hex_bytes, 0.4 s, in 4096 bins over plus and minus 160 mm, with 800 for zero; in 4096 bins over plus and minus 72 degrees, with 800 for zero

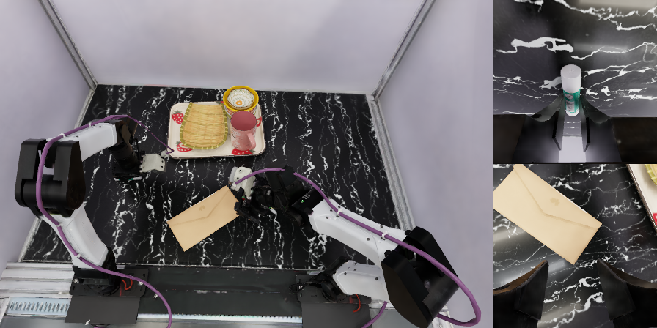R 8 772 343, -76 58 30, 29 -12 95, 66. L -375 854 463, -1 100 0, 7 0 -100, 18. Camera 870, 2 86 52, 100 -2 0

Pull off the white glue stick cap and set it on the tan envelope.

91C8B36F375E8C5C653D37F87FB71D800800800FFF
